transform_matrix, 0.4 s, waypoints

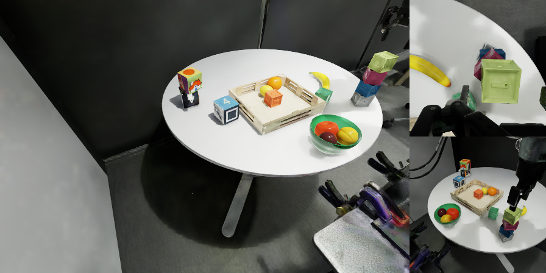R 517 -347 249, -1 -2 -100, -99 14 1, 84. Camera 144 546 568, 65 -26 -71, -43 -90 -7
matrix: -0.135 -0.991 -0.012 0.517 -0.991 0.135 -0.019 -0.347 0.021 0.009 -1.000 0.249; gripper: 0.084

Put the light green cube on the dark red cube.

matrix: -0.130 -0.991 -0.001 0.514 -0.991 0.130 -0.002 -0.359 0.002 0.001 -1.000 0.267
